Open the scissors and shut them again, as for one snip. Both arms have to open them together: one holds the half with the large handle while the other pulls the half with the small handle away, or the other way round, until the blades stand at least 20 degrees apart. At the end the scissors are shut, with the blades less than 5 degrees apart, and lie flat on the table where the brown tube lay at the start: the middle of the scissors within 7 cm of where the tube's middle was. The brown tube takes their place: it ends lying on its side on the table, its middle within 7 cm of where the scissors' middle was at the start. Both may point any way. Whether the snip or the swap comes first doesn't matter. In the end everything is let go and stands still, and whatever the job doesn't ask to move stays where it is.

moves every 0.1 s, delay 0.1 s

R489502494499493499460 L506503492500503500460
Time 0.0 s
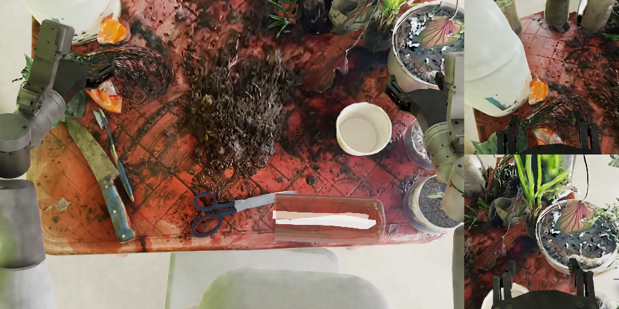C579 R577736330495557582600500505072e594725202 L439739344527559577594501466072e423725218

R477505489498487497460 L511506484499506500460
R469507484497482496461 L517509474499509501461
R463508480496479495479 L522511468499511501479
R463508479496478494491e541476511 L525514463498512501491
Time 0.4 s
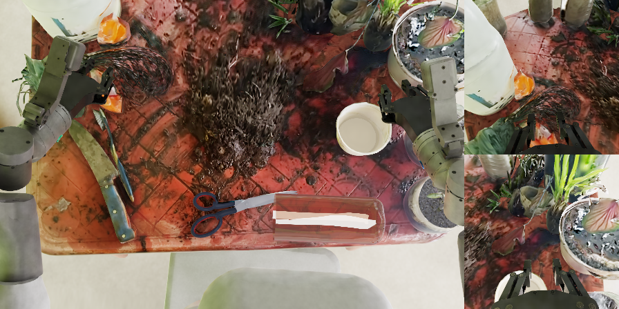C579 R565739324479561576596497529022e604720203 L446742334536559572589501455022e421723210

R462507480496478495500e540474518 L524514462498512501500
R464507481496478494500 L525514462499513501500
R462507481496477495500 L525514462499513501500
R463507482497478495500 L525515461498513501500
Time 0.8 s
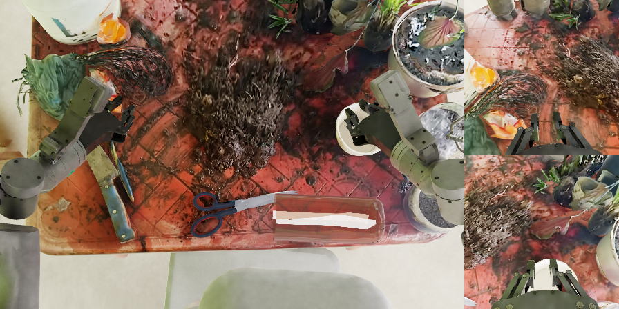C579 R548742316460568561580495559020e617712210 L457747319548560564579501439020e418718199

R464507483497478495500 L525515461498513501500
R463507482496478495500 L526515462498513501500
R465506483497478495500 L527515461498513501500
R464506482497478495500e503484542 L526514462498512501500
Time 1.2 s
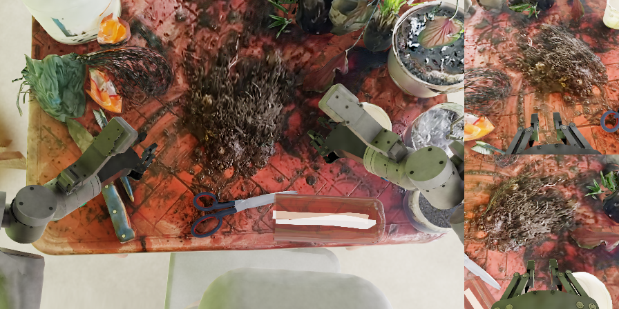C579 R532745308447574541556495582020e621706223 L467753303558562553567501425020e416712190

R464507483497478495500e497485544 L526514462498512501500
R462508482497478495500 L526513463498511501500
R459508481497478495500 L526513464498510500500
R454512478497478495500 L525513465499508500500
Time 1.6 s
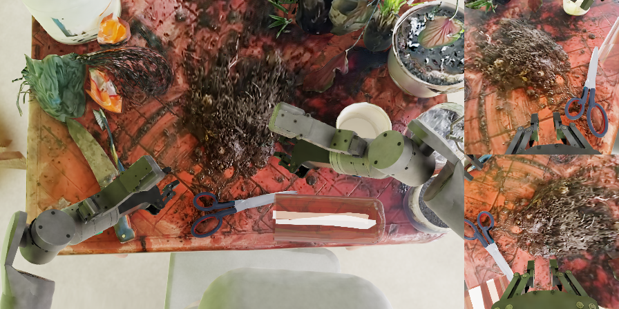C579 R516749299443580519527497596020e617703240 L476758288565564542554500416020e415706183

R452515478497480496500 L523513466499507500500
R453520477498485497500 L523511467499504500500
R456523479499490498500 L522511469499502500500
R460526479499495499500 L521509472
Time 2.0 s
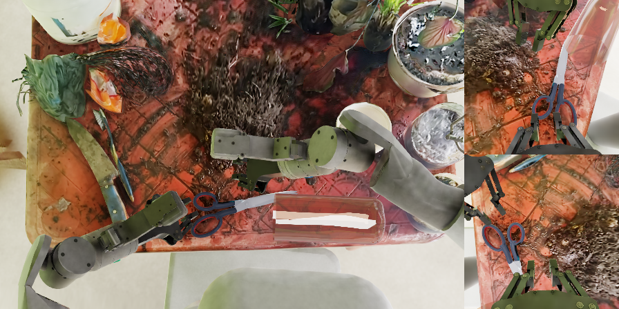C579 R497758291444583503505499600020e606705252 L484763275566565538549501413020e416701177

R464526481 L517508477
R474521483 L512505484
R482515487 L509503488
R492508495e494501502 L505501495
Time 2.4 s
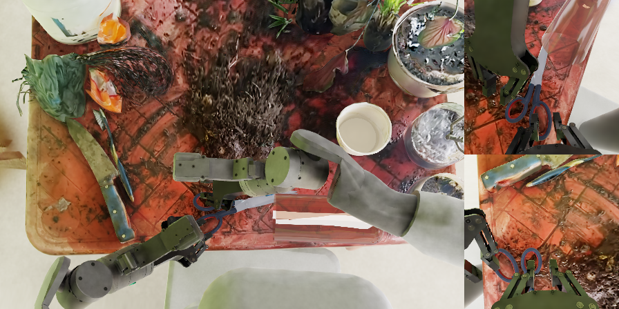C579 R485766286444583503504499600020e597710254 L489766269567565537548500412020e418698173

R497503497e499498503 L503500498
hold
hold
hold
